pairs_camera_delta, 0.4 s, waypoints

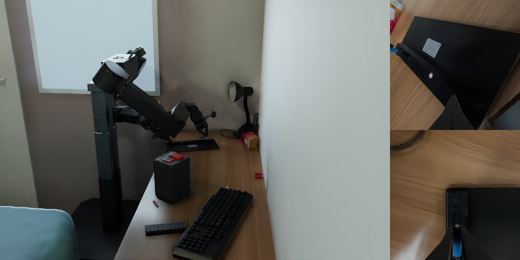R 61 26 2104, 43 82 38, 17 34 -92, 9. L -138 58 2078, 77 64 1, -59 72 -35, 0. Camera 799, 0 -94 -34

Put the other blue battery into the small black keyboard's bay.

R: position x=+0 y=+0 z=+0 rotation rx=+0.0 ry=+0.3 rz=+0.1 grip=-9 | L: position x=-1 y=+5 z=+1 rotation rx=+0.5 ry=-0.5 rz=+1.0
